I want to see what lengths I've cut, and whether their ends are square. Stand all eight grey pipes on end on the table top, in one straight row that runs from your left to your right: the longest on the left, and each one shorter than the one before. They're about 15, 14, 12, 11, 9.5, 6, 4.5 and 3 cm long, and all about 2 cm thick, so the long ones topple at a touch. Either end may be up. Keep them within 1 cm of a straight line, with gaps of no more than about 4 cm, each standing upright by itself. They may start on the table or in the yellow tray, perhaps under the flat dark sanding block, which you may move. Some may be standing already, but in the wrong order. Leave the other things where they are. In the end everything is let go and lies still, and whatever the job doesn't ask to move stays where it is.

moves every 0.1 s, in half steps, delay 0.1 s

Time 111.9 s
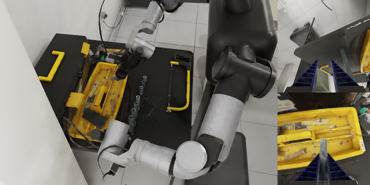C552 R476748470457589515534500594020e536651507 L502744367523592532419499559037e541661319

R529486477489524476490
R528488475489524476490
R531494477487526477490
R530496475485526477490e501516487
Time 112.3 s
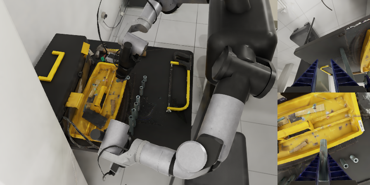C552 R483746464477596513550500586020e534650503 L502744367523592532419499559037e541661319

R531500477485526477490
R534504474483526478490
R533506476481526478490
R533510476481528478490
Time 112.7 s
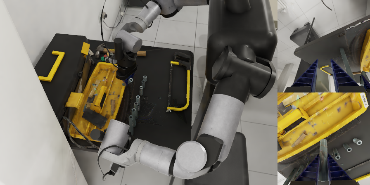C552 R490746459495600504566500575020e534653501 L502744367523592532419499559037e541661319

R531514478480528481490
R531516478480526483490
R528518482479528483490
R527520480479528483490
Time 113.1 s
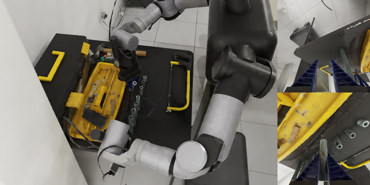C552 R497749453509599488580500560020e537658502 L502744367523592532419499559037e541661319

R525526486479528485490
R525528485476528488490
R520528490478526490490
R516526491483522490490
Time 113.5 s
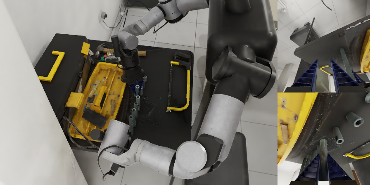C552 R502754449514594469590501543020e541664506 L502744367523592532419499559037e541661319

R510520493486518494490
R506512498491510496490
R502510499493508498490e515518502
R501512498491508498490
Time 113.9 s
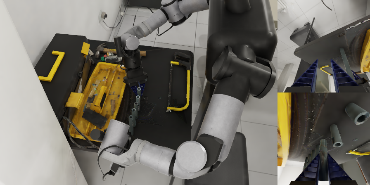C552 R504758448514590459594500533020e545668508 L502744367523592532419499559037e541661319

R507512496491508496490
R504510499493508496490
R503510497493506498490
R501512498493508498490
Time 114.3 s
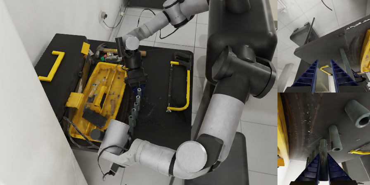C552 R505760448513587453596500527020e548671508 L502744367523592532419499559037e541661319

R503510497493508498490
R501506498
hold
hold
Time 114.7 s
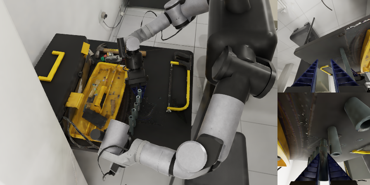C552 R505762447512586450597500523020e549673508 L502744367523592532419499559037e541661319

hold
R500500500500498500519
R500500500500500500519
R493470519500500500513
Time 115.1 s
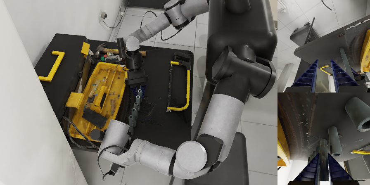C552 R505762447512585450597500524031e549673508 L502744367523592532419499559037e541661319

R486444537
R467430551
R459430553
R457442552
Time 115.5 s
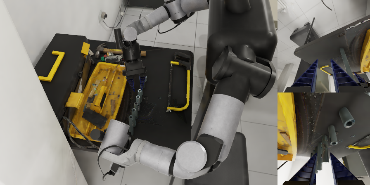C552 R501751455513585450597500524037e548668513 L502744367523592532419499559037e541661319

R463456544
R480476524
R492492509
hold
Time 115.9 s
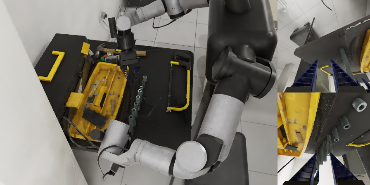C552 R495743462512586450597500524037e545663514 L502744367523592532419499559037e541661319

hold
hold
hold
hold
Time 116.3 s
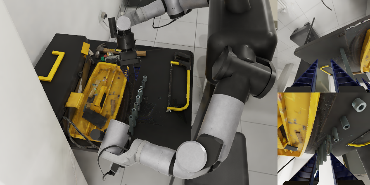C552 R495743462512586450597500524037e545663514 L502744367523592532419499559037e541661319

hold
hold
hold
hold
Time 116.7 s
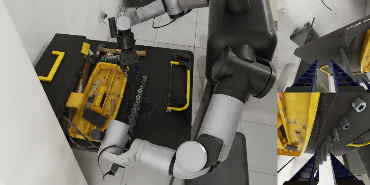C552 R495743462512586450597500524037e545663514 L502744367523592532419499559037e541661319

hold
hold
hold
hold
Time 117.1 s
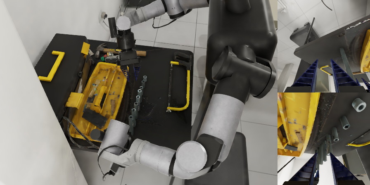C552 R495743462512586450597500524037e545663514 L502744367523592532419499559037e541661319

done
